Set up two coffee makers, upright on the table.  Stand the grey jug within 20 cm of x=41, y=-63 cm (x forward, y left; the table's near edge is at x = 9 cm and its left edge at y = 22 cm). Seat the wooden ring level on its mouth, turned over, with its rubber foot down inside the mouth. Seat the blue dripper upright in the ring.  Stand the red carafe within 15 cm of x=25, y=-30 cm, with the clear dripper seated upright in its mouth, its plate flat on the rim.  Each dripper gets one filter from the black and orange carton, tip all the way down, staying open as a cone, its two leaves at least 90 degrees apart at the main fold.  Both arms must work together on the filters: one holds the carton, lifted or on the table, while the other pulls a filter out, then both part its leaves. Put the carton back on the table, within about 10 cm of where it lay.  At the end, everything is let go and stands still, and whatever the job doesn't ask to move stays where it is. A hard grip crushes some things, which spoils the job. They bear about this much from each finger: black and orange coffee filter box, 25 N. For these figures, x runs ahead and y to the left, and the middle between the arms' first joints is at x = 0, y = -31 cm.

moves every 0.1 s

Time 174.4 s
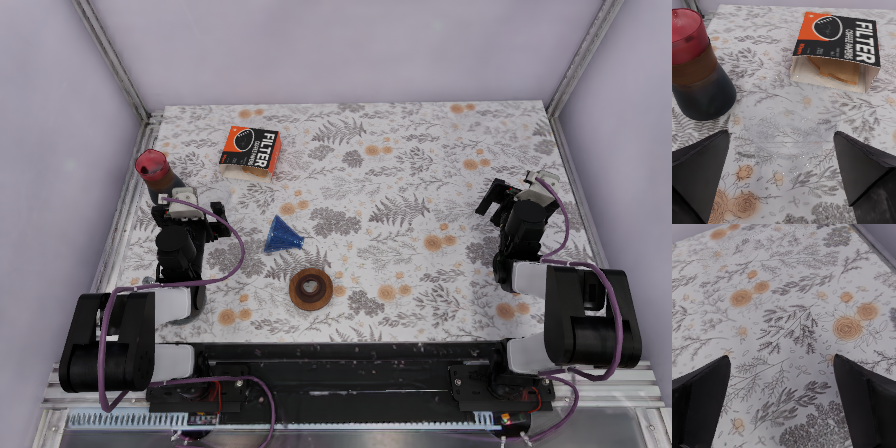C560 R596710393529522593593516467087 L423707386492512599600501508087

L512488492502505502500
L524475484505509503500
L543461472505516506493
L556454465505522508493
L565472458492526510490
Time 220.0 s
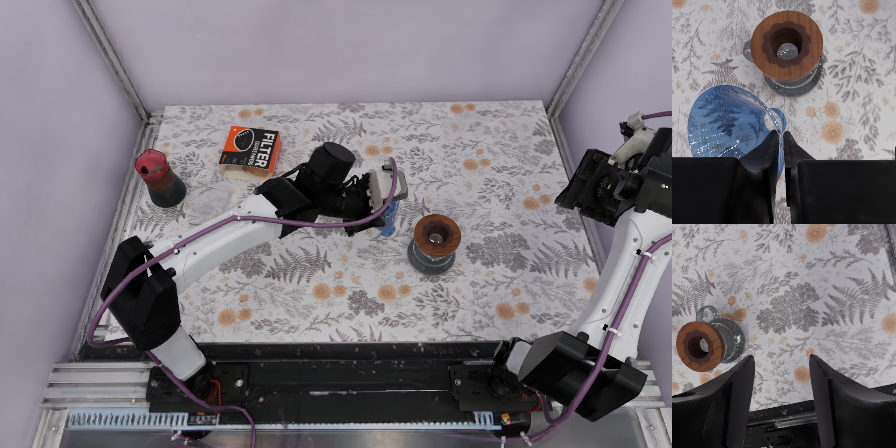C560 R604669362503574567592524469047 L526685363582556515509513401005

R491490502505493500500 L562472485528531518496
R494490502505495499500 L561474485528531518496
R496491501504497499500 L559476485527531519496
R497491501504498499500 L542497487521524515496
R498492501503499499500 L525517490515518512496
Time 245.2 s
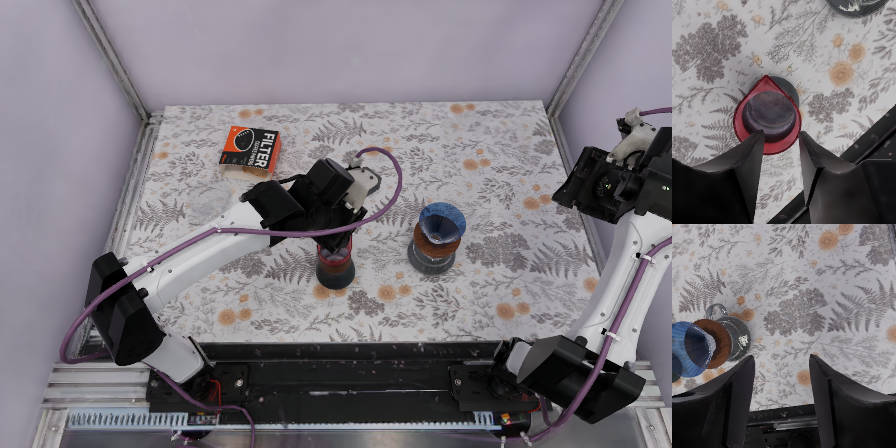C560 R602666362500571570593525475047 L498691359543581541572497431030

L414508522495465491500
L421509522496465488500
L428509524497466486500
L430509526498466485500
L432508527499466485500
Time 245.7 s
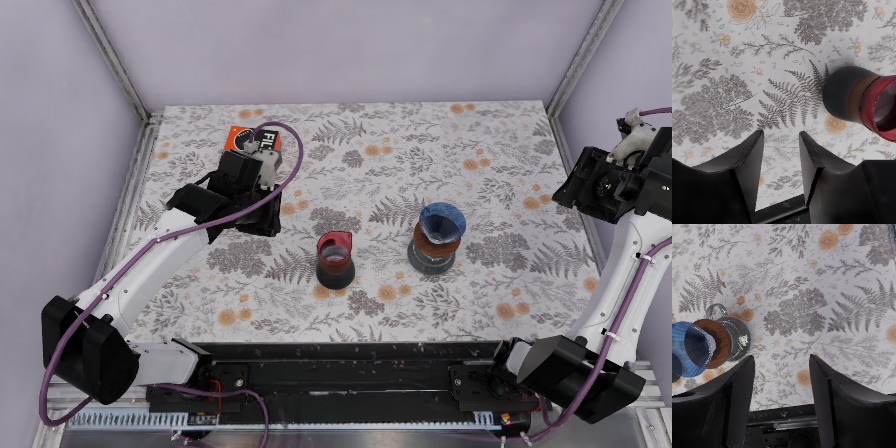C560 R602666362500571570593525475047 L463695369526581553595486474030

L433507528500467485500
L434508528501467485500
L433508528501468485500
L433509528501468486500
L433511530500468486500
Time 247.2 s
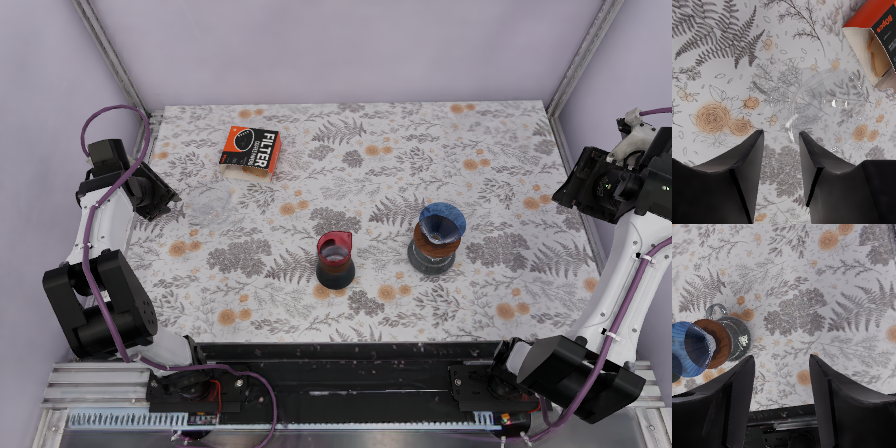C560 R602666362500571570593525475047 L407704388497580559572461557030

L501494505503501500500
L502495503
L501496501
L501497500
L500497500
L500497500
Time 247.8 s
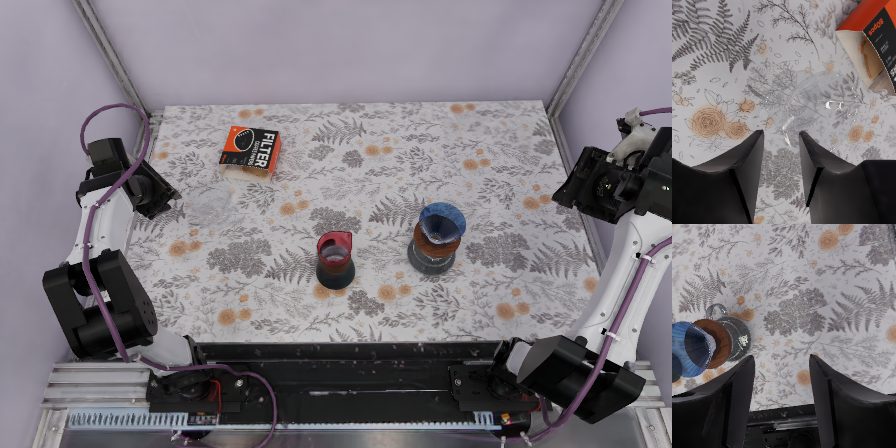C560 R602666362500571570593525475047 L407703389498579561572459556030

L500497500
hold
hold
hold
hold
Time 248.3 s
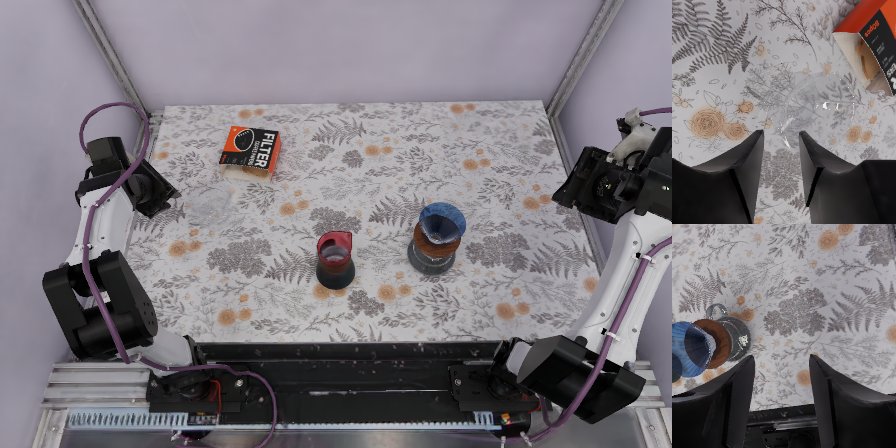C560 R602666362500571570593525475047 L407702389497579562572459556030

L500501498
L500502498
L500502498
L506510498499494500500
L513519497500488499500
L515528499500486500500
L511535499499487500500
L502532503499488501500
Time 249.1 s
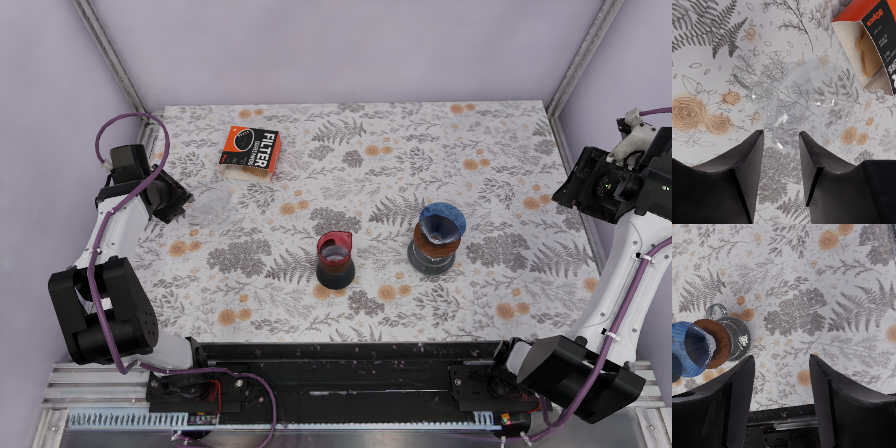C560 R602666362500571570593525475047 L414707389494579562568458560030

L498528506500491501500
L497527506499493501500
L498529504498495501500
L498528501497496501500
L499528499496497501500
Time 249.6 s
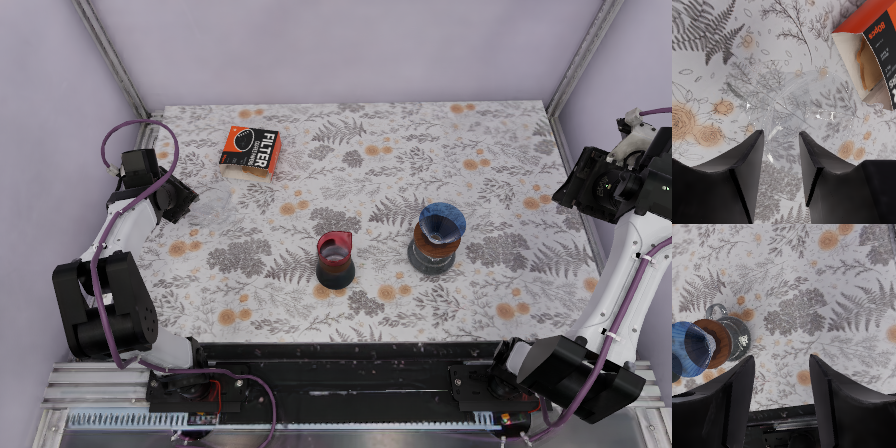C560 R602666362500571570593525475047 L415710391491577563565456562030

L498526499497497501500
L499528499496497501500
L499529498496497501500
L499529497495498500500
L498525496496498501500
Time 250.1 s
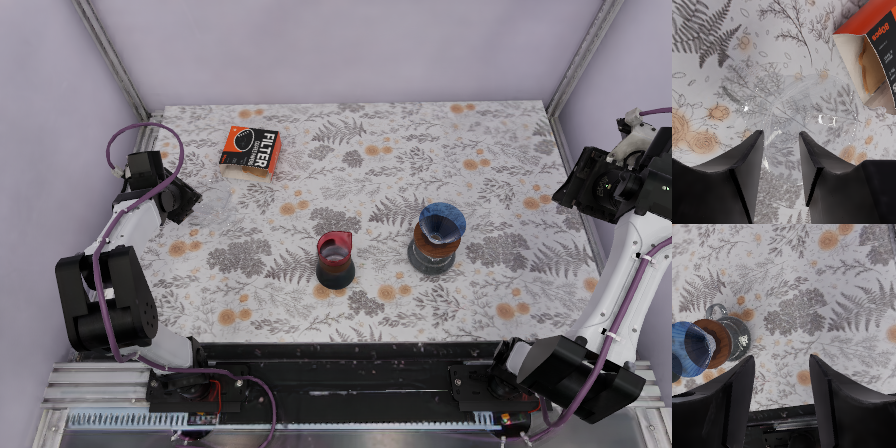C560 R602666362500571570593525475047 L416713393491577564565456562030

L497522496496498501500
L497520495496498501500
L497520494495498501500
L497520494495498501500
L497521494495498501500
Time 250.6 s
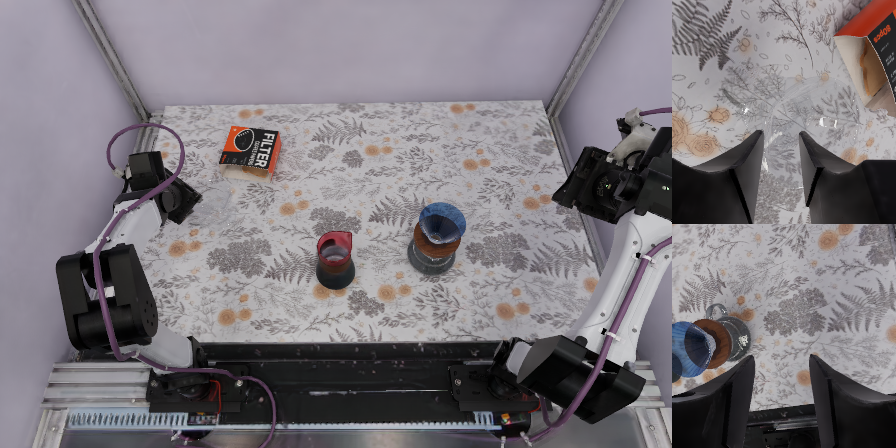C560 R602666362500571570593525475047 L416715393490577563565457563030

L497519494496498500500
L498512495497498500500
L498503499
L498498502
L499498502
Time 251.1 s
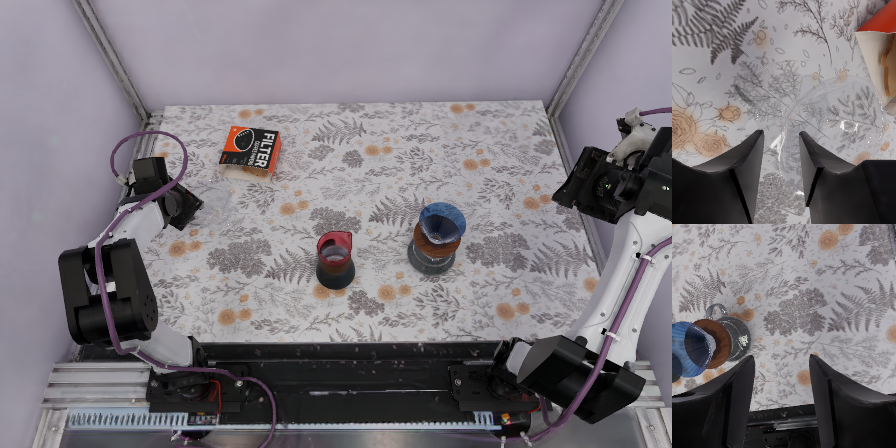C560 R602666362500571570593525475047 L415719392489579560564459565030

L500498501
L500498501
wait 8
L500499501500500500470
L500499501500500500470
L500499501500500500482
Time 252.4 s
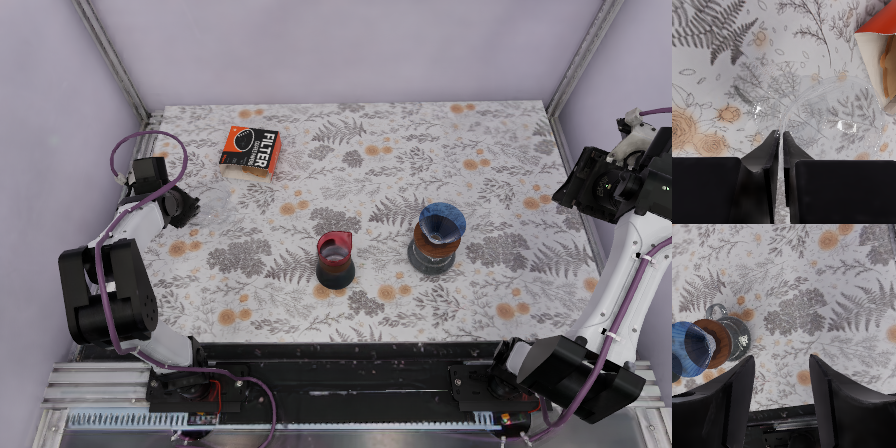C560 R602666362500571570593525475047 L415719392489579560564459565004

hold
hold
hold
hold
hold
L500483500
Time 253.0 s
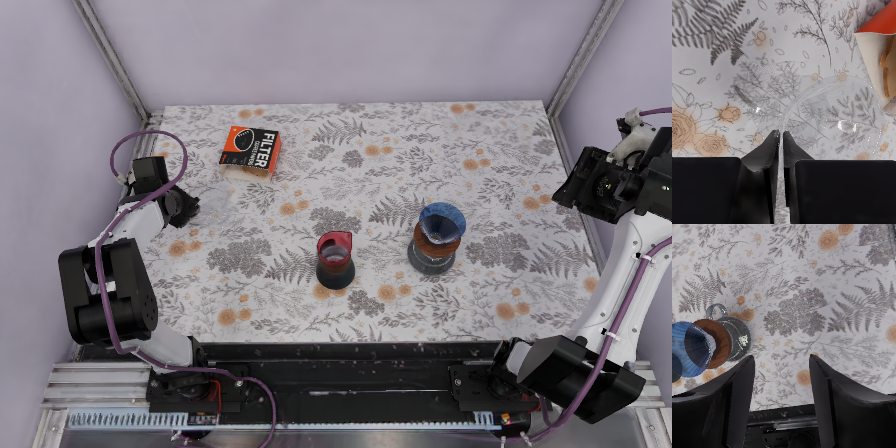C560 R602666362500571570593525475047 L415719392489579560563459566004

L501467500
L508446497501503500497
L515431493502505500497
L527423484502509500497
L536422478500512500497
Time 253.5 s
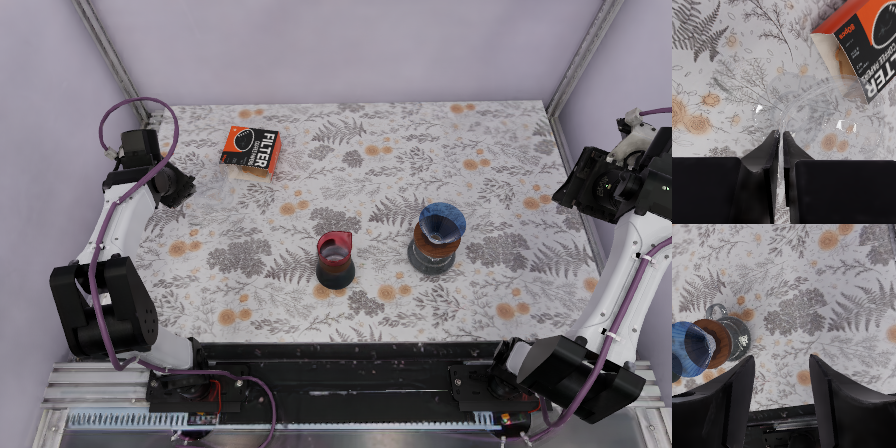C560 R602666362500571570593525475047 L419697393491577563567457561004

L544430471498515500497
L549438466495517499497
L557452459494521500497
L563461456494524500497
L571477453495527500497
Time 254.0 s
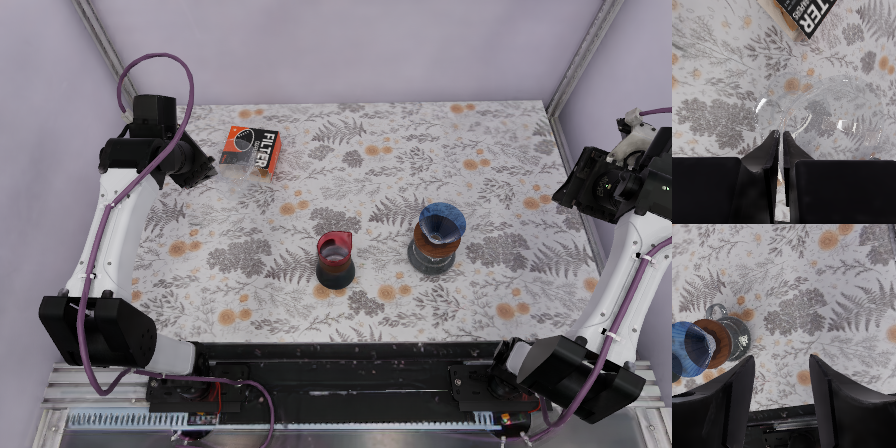C560 R602666362500571570593525475047 L440674385505577563579458544004

L574486452496528500497
L575495454497528500497
L574499457499528499497
L572505461500527499497
L570512464501526498497
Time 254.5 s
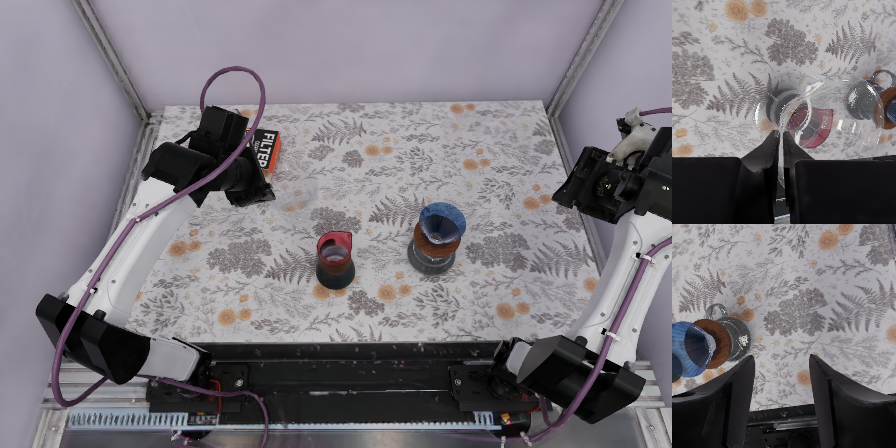C560 R602666362500571570593525475047 L471673370527580553591461512004

L561518469501522498497
L554522475501519498497
L534515488501511497497
L519509498501505497497
L508507503
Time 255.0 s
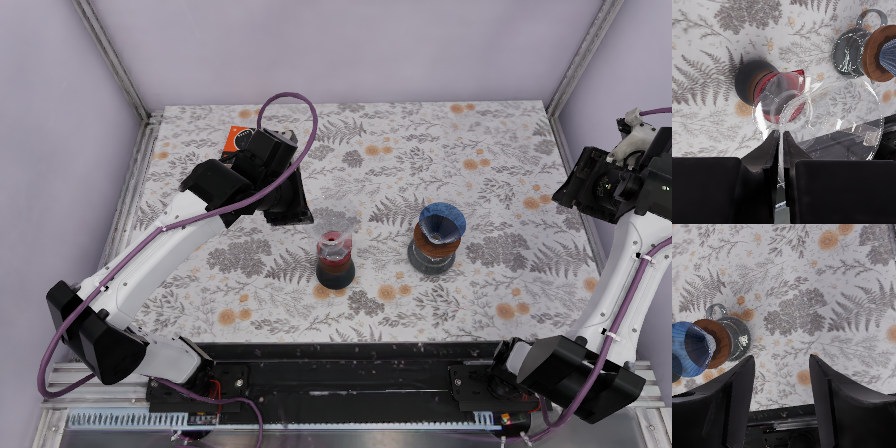C560 R602666362500571570593525475047 L487677361538580547592460493004

L504506502
L502507502
L501507502
L501506501
L501502500
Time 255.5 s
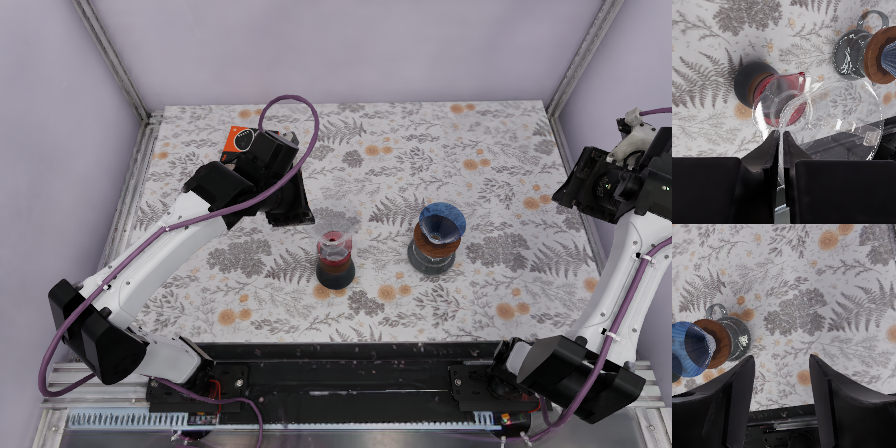C560 R602666362500571570593525475047 L487679362538580547591460493004

L501500501
hold
hold
hold
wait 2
L499507499
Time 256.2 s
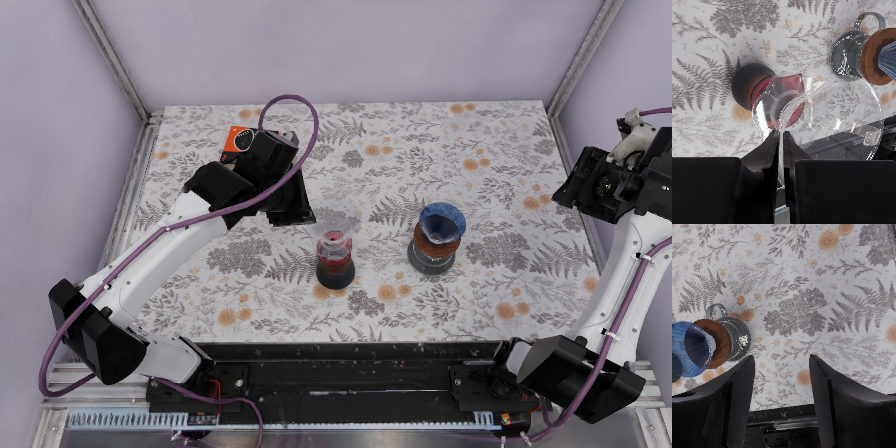C560 R602666362500571570593525475047 L488679362539579547591459493004

L500512499
L500513499
L500508500
L502503502503500498497
L502502502503500498497
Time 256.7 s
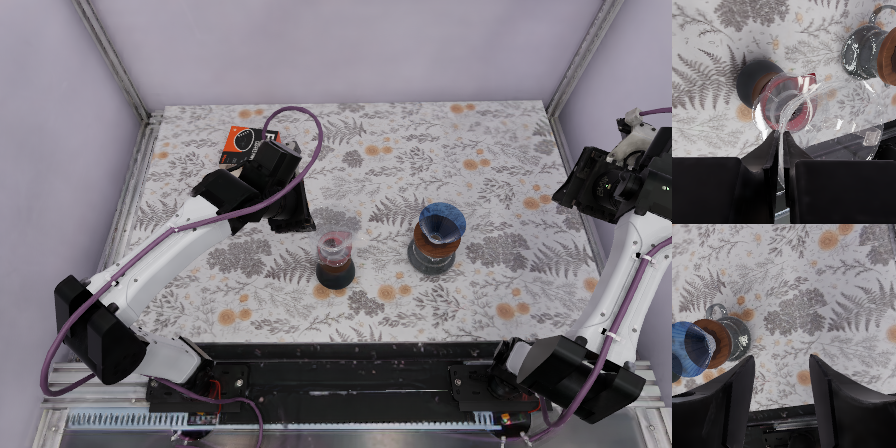C560 R602666362500571570593525475047 L487686361538581545592461494004

L501500501503500498497
L501499501503500498497
L501500500503500498497
L500501500
hold
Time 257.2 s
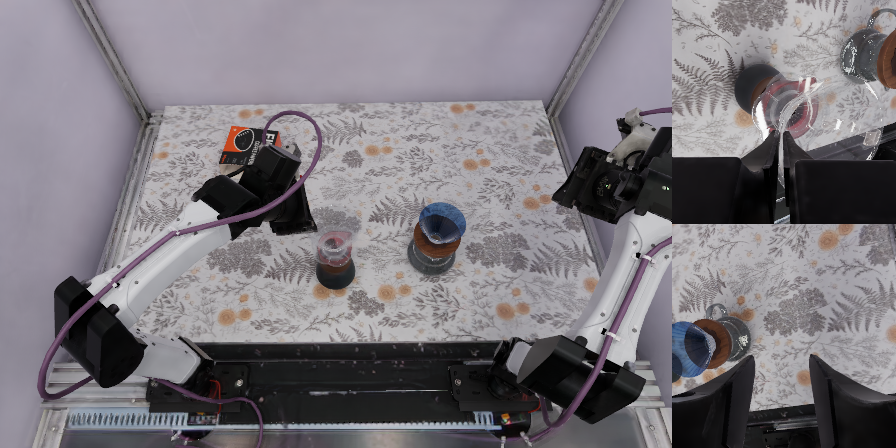C560 R602666362500571570593525475047 L488688362539579546591459493004

hold
L499500498
L498500498
L498500498
L498500498
L498500498
L499500498
L499500498
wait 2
L499500499500501501525
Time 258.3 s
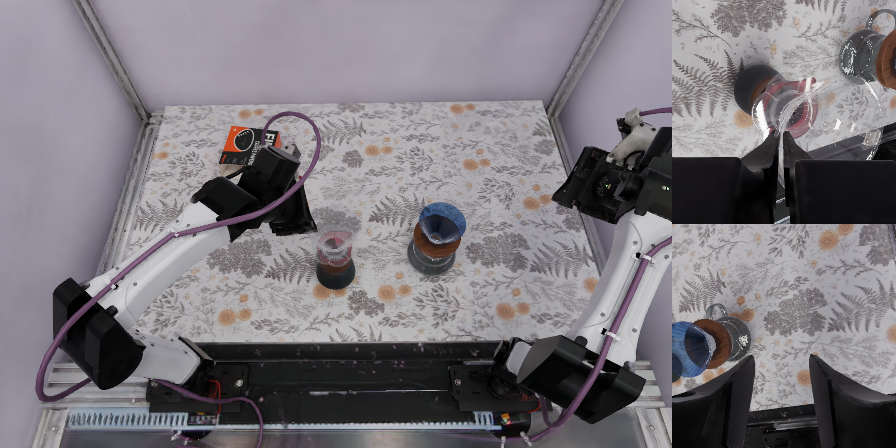C560 R602666362500571570593525475047 L488688362540579547591459493005

L500500499500501500525
L500500499500500500522
hold
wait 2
L499502500
L494489502
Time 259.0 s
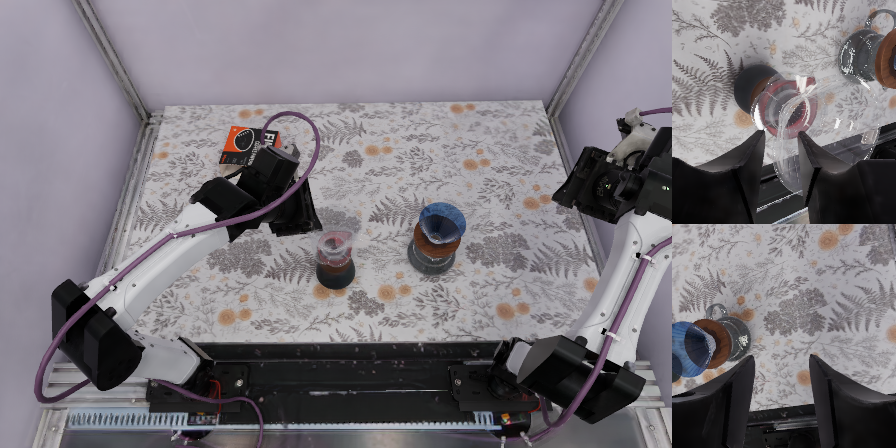C560 R602666362500571570593525475047 L487687362540579547591458493028

L488475503
L482460505
L480446509
L469468521508502503500
L458496531513502507500
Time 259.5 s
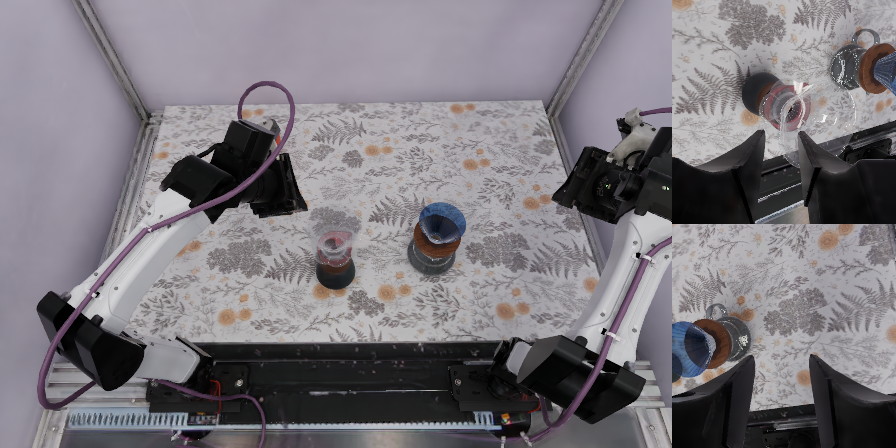C560 R602666362500571570593525475047 L479675366539577551591458494028

L449524541517502511500
L449533549522503512500
L453528557528504511500
L455522564532505510500
L456517568535505510500
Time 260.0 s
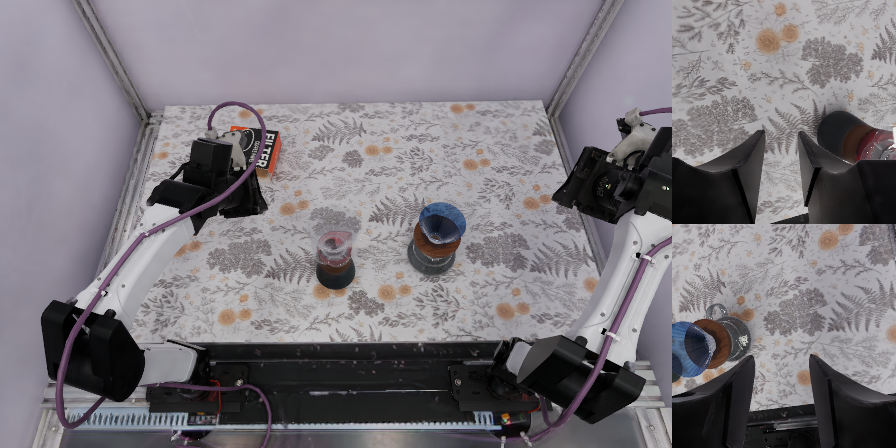C560 R602666362500571570593525475047 L456693379526573564596473492028

L456513571536505510500
L456512572537505510500
L456513573536505511500
L455516572536505512500
L455514572536505512500
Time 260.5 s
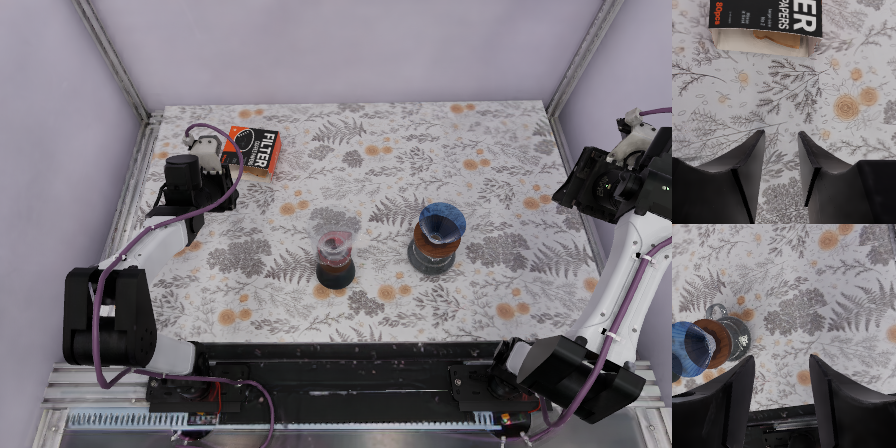C560 R602666362500571570593525475047 L436709399518554582598488486028

L456511569537505512500
L457508567537505512500
L470507552532505510500
L482507539527505508500
L495505525521505506500
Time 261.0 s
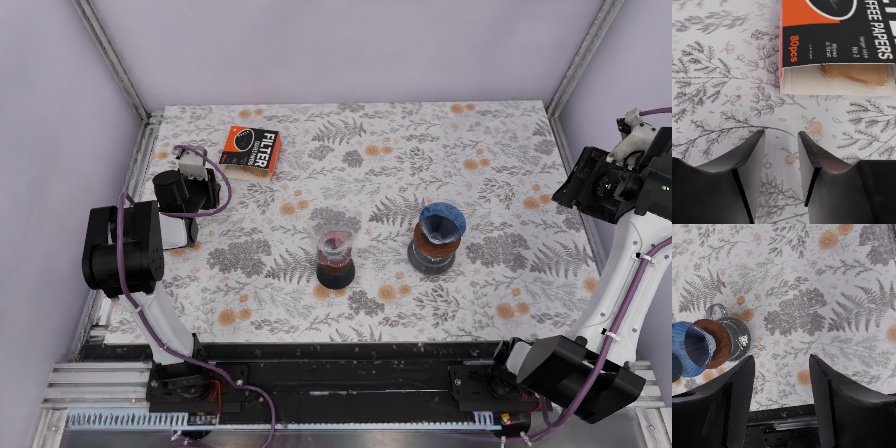C560 R602666362500571570593525475047 L421725415515535593599500484028

L500507517517504505500
L501502511513503504500
L501496509510502503500
L500490508508502502500
L501489507507502502500
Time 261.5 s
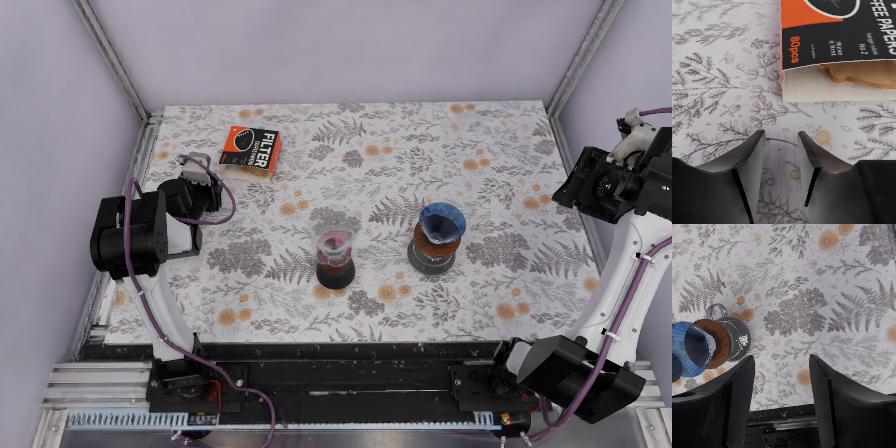C560 R602666362500571570593525475047 L421728418516528595598504483028

L501493506506502502500
L501494505505501502500
L500496505504501501500
L500499503
L500500502
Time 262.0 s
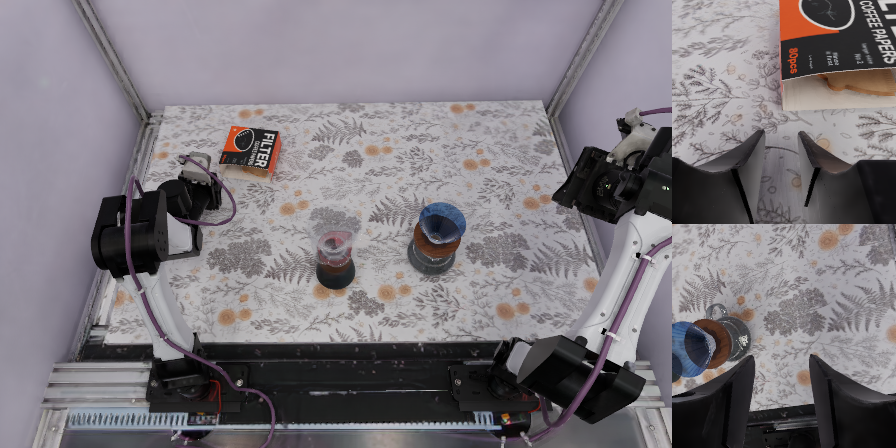C560 R602666362500571570593525475047 L422726419516524596598506482028

hold
hold
hold
hold
L502503512
L504505521500501500500
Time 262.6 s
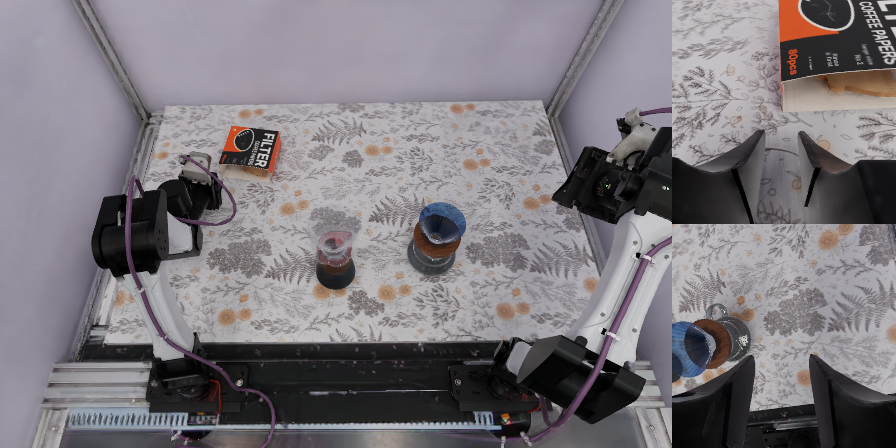C560 R602666362500571570593525475047 L422727420517523596598506481028

L504506524
L506506522
L508507517
L507507515
L505508511
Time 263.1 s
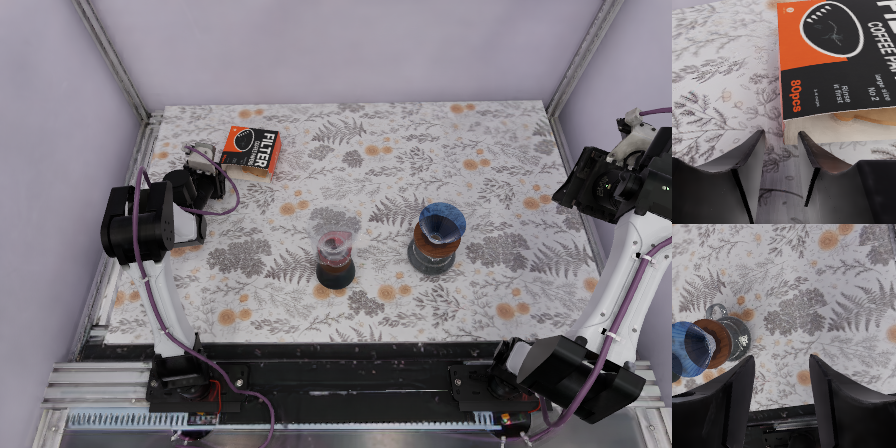C560 R602666362500571570593525475047 L423728428519521596598507479028

L504508509497500500500
L503507508497500500500
L504508509497500500500
L504508509497500500500
L505508508497499500500
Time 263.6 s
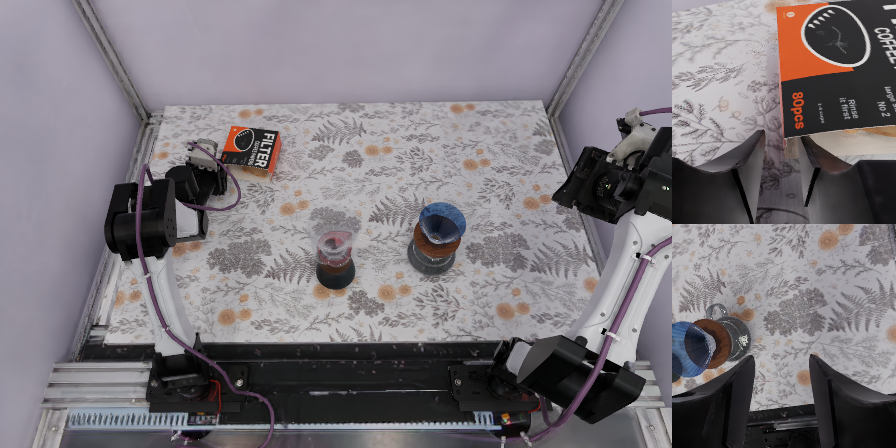C560 R602666362500571570593525475047 L423729432519521596597507479028

L504507505497499500500
L503505503497499500500
L502504501
L501504501
L501504501
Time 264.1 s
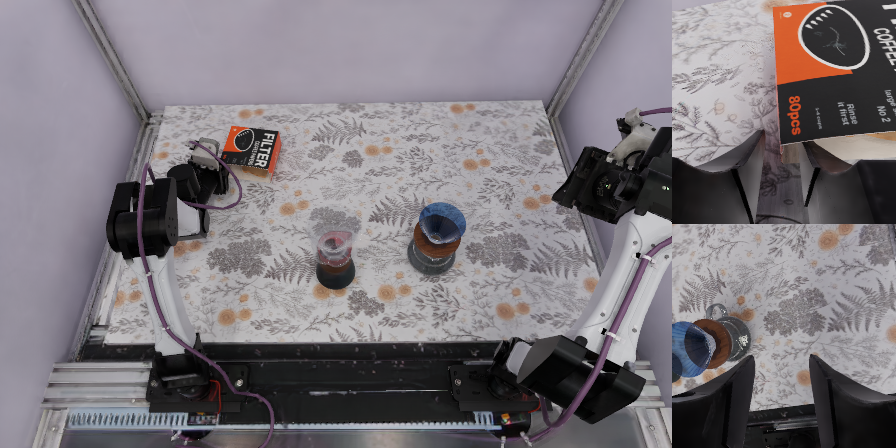C560 R602666362500571570593525475047 L424729433520521596597507478028

L501504501
L501504501
L501503500
L500502500
hold
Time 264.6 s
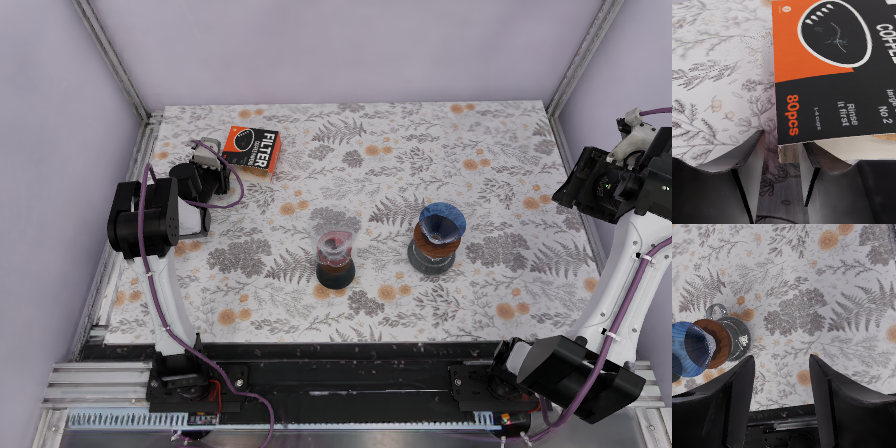C560 R602666362500571570593525475047 L424730433519524595598507479028

hold
hold
L500499500500500499494
L500499500500500499494
L500499500500500499488
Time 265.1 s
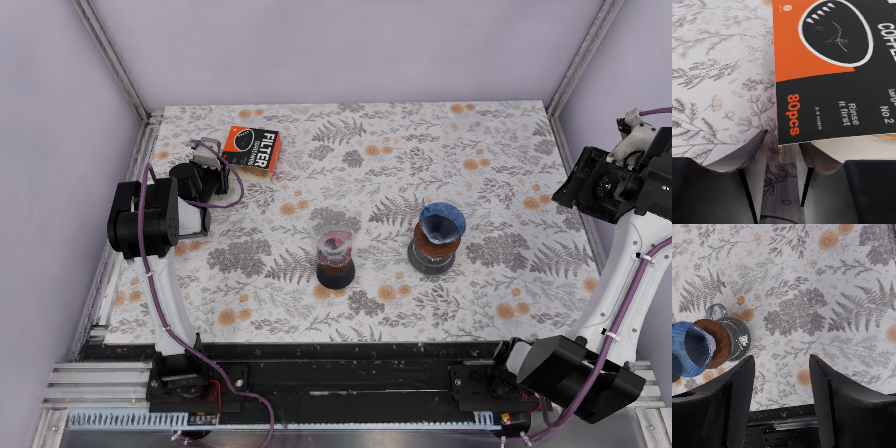C560 R602666362500571570593525475047 L424731433519524595598507479023

L500499500501500500488
L500499500501500500489
L500500500500500500492
L500499500501500500495
hold
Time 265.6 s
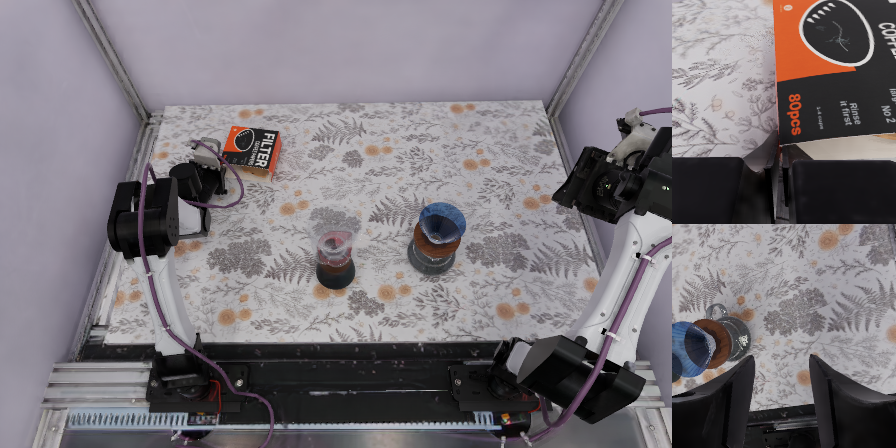C560 R602666362500571570593525475047 L424731433519524595598507479003

hold
hold
hold
L500499500500500500496
hold
hold
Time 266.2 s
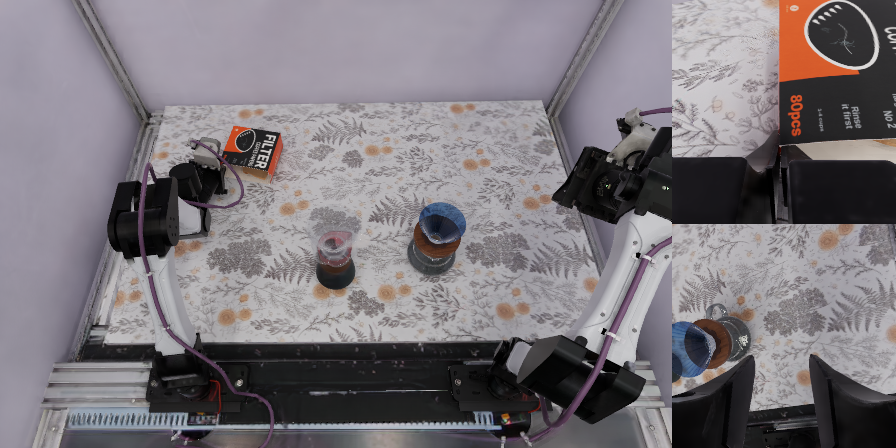C560 R602666362500571570593525475047 L424730433519523596598507479002

hold
hold
L500500500500500500504
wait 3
R478497508503502507500 L501485501
R455495516506505513500 L501470502
R435493524508508520500 L510450500499499500500
R430490527510512523500 L518430499500497500500
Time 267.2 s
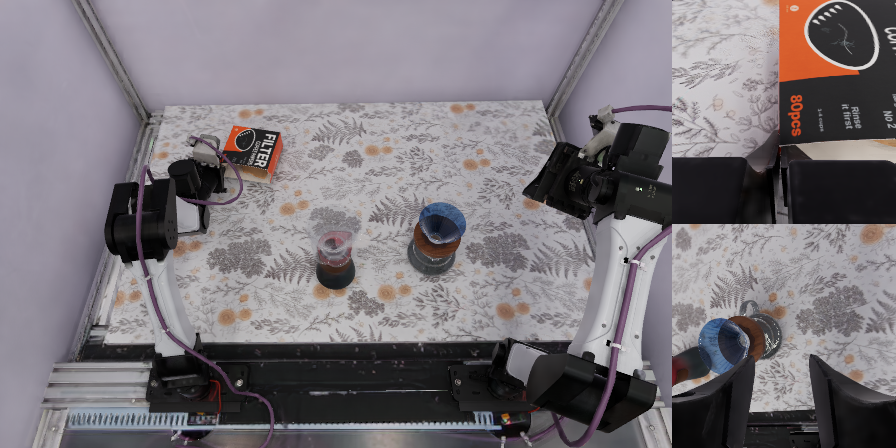C560 R586666366490569572590536478047 L425726432518526595598506480002

R434486530511517525500 L533417496501495500500
R436486534511519527500 L542416491500492500500
R437485537511520528500 L545425485497489499500
R438483539512521529500 L543434481494487498500
R438481541513522529504 L538438479493484498500
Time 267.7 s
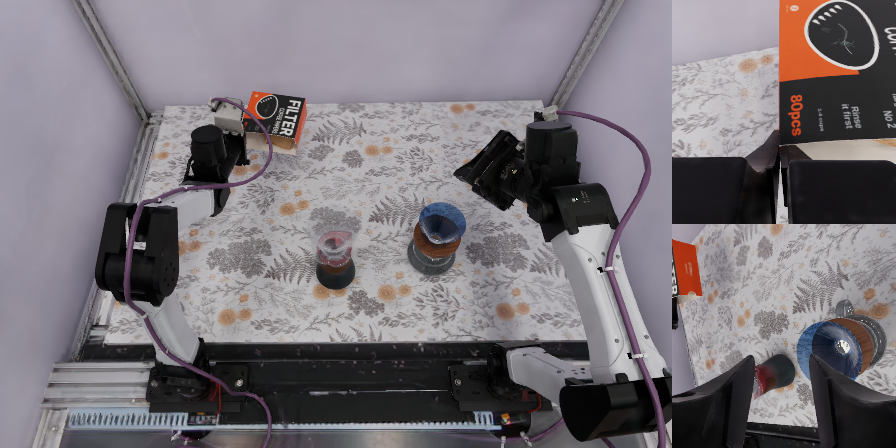C560 R559664374479560577575560474047 L444698430515524596598507482002

R438481543512522529500 L534439479492483498500
R438482545512522529500 L533439477493482499500
R438483546512522529500 L532438476493482499500
R438482545513521530500 L531439474492482500500
R438479544513521530500 L530439473492482500500
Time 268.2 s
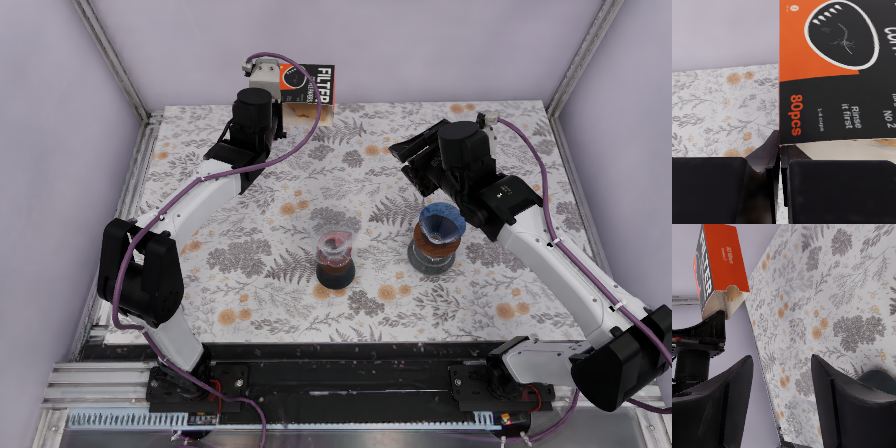C560 R526662386474545585546583470050 L467669424503528596600505495002

R439478543513521531500 L526444474492483500500
R438475542514520531500 L523458477491483501500
R439467541515520531505 L508490483489486503500
R440459540517519532505 L496512488489489505500
R464459530515516526500 L486523491490491505500
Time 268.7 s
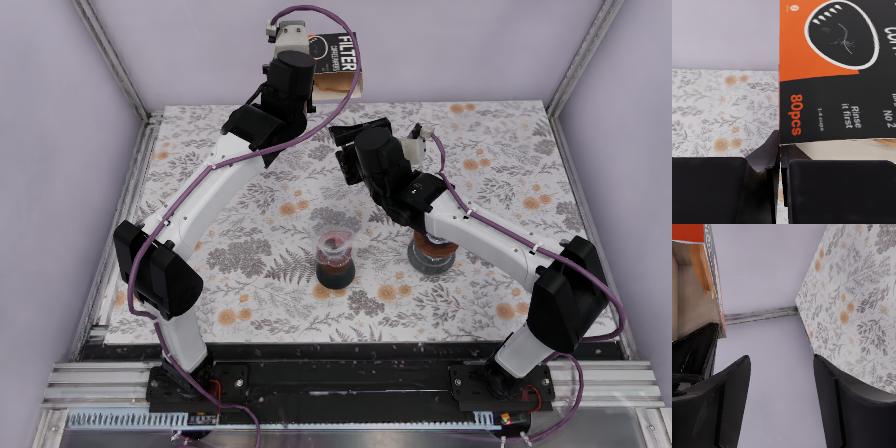C560 R498663399477531592517595472054 L479651418494531595600504505002

R487465520511513518500 L487516496494493504500
R506470511508510511500 L490508499497495502500
R510472508507508508500 L491503500499496501500
R509477507506506506500 L494502500500497500500
R508480506505505504500 L496500501
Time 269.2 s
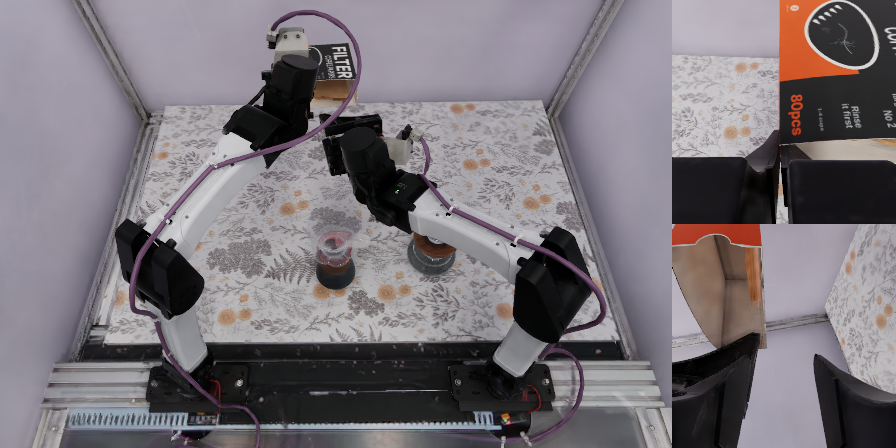C560 R495659401480524595505597476054 L477654417489535593599507509002

R506484504504504503500 L497500501
R504487502503502502500 L498500501
R503493501
R502498500
R501499499
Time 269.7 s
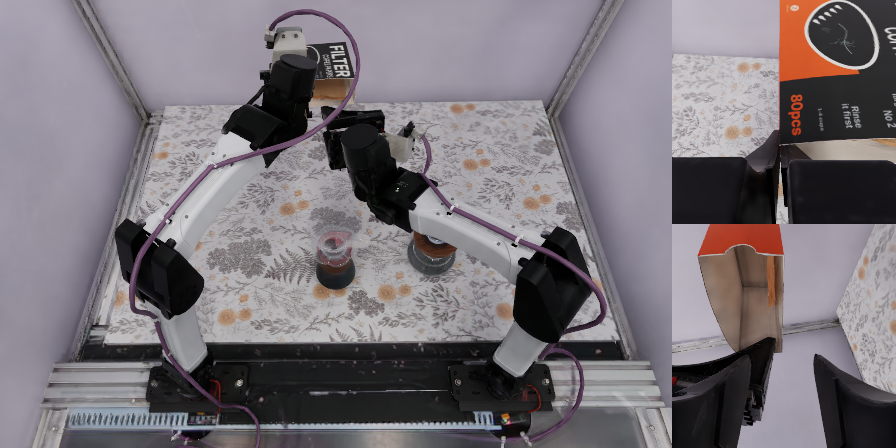C560 R496655403483520596502598480054 L476654417488534593599506510002

hold
hold
hold
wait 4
R499502499
R499503499
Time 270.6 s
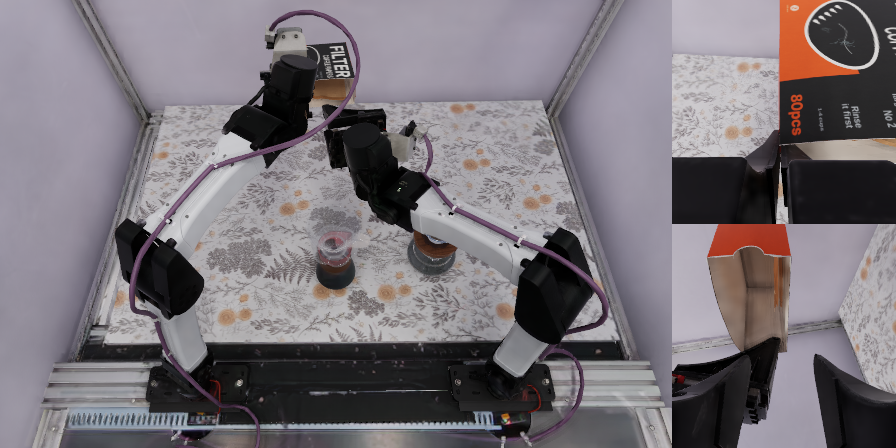C560 R496654402483520597501598480054 L476654417488534593599506510002

R499503499
R499503499
R496504513499501499500
R493504527500502499500
R491506539
R488516547500502498500
R487526546498501497500
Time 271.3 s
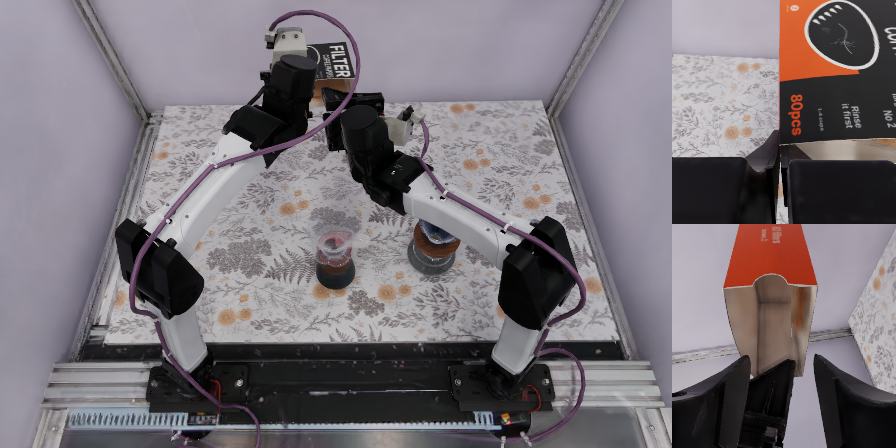C560 R496652411485517597499598482054 L476654417488534593599506510002

R487525542
R489517530
R491513524
R492513521
R491514521
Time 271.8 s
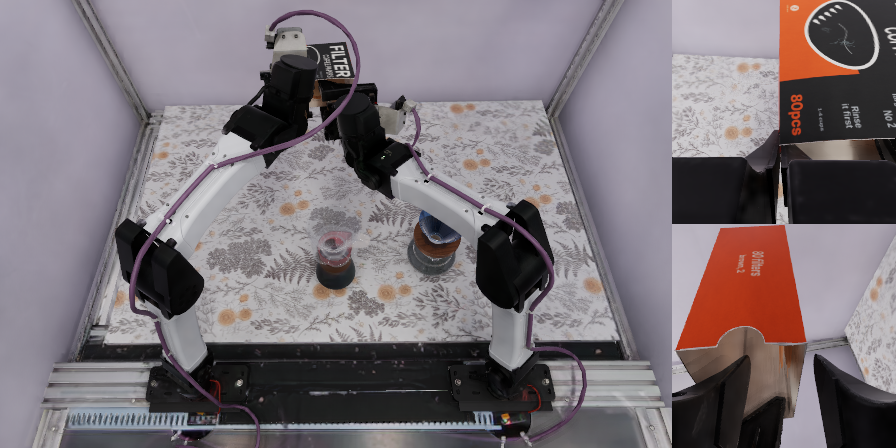C560 R494657422486519597500598481054 L476654417488534593599506510002

R492516519
R493520513
R493519509
R494518507
R494522506
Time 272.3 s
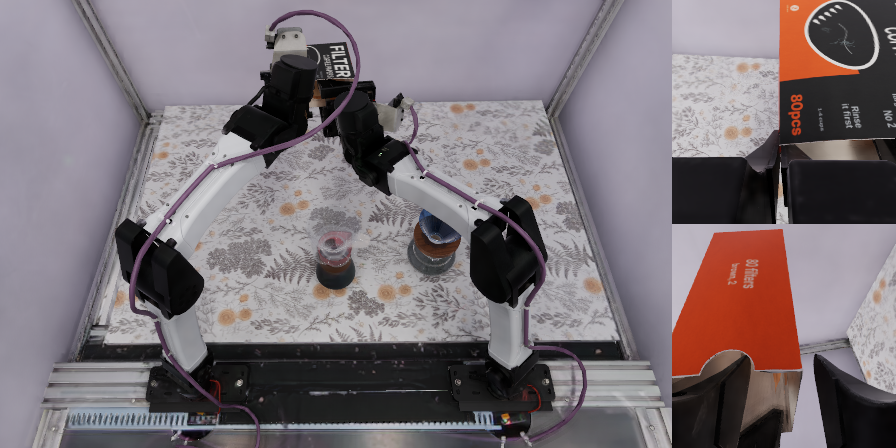C560 R493657425485518597500598482054 L476654417488534593599506510002

R495527506
R495533505
R495533505498500498500
R495530505498500498500
R495526505498500498500
